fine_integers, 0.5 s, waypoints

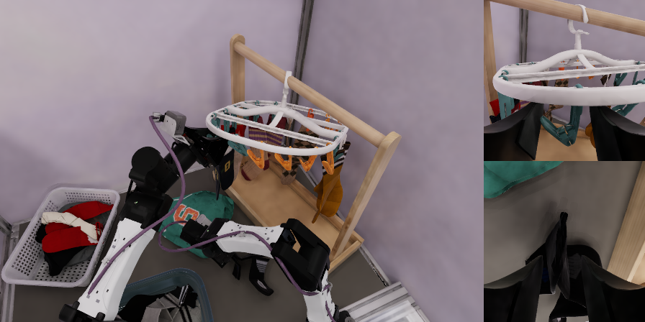R 315 -146 65, 40 -27 -87, 32 -85 41, 40. L 409 -171 499, 40 -87 29, -91 -35 21, 50. Camera -121 -16 1013, 62 -24 -74, -38 -93 -1
31504,-14625,6471,26750,5647,4960,4007,40920,-17055,49926,12864,-6416,15092,4996

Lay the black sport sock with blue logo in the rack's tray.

31508,-14714,5976,26716,5597,5001,4010,40923,-17064,49910,12868,-6417,15089,5000
